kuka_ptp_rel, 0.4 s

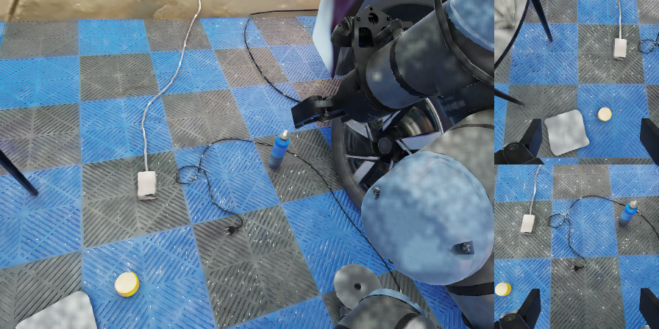R joints -73 -53 -113 -76 81 15, 371 -296 768, 49 -1 -87, -2 -100 0, 88. L joints -46 -54 -111 -85 71 40, 374 288 753, 45 -2 -89, 0 -100 3, 88. Camera 68 -6 1110, 54 -30 -78, -31 -94 15

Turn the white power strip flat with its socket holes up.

R: PTP_REL {A1 0.75, A2 -5.08, A3 1.27, A4 4.25, A5 -0.79, A6 0.53}
